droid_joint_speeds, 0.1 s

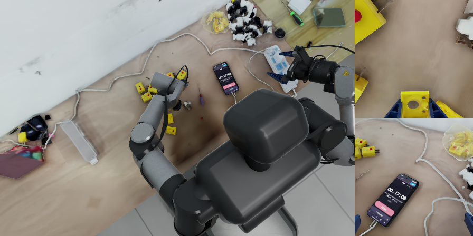R joints 35 -27 -53 -124 83 -71 38, 241 -408 248, 75 32 -57, 37 -93 -3, 101. L joints -70 18 -71 -59 -113 -74 -73, 396 33 38, 0 0 -100, -96 -29 0, 23. Camera 78 207 1336, 19 -13 -97, -57 -82 0

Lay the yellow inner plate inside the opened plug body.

[0.00, 0.00, 0.00, 0.00, 0.00, 0.00, 0.00, 0.00, -0.10, 0.33, -0.37, -0.55, 0.18, 0.13, 0.66, 0.83]
